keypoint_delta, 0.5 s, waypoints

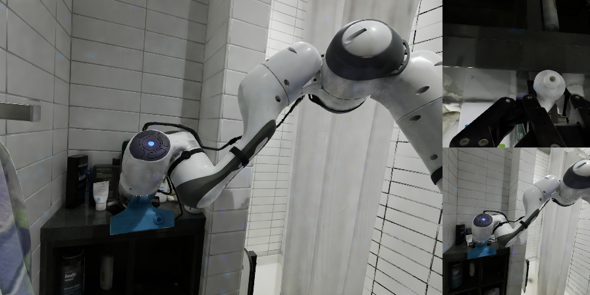R -241 275 613, -33 69 65, -89 0 -46, 28. Camera 585, 1 9 100, 100 -9 0

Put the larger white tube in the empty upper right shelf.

R503470499477500488526500513
